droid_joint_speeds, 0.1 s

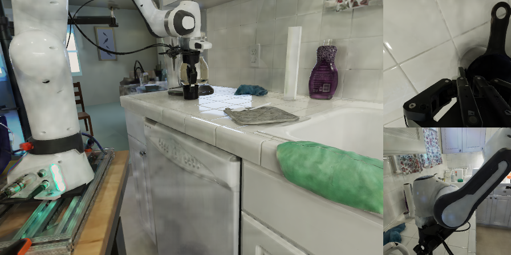R joints 23 11 21 -120 0 135 43, 419 413 53, 0 9 -100, -3 100 9, 4. Camera 271 -630 185, 13 95 -29, 99 -14 -5

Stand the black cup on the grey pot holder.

[-0.12, -0.29, -0.12, -0.21, 0.16, -0.08, -0.33, 1.00]
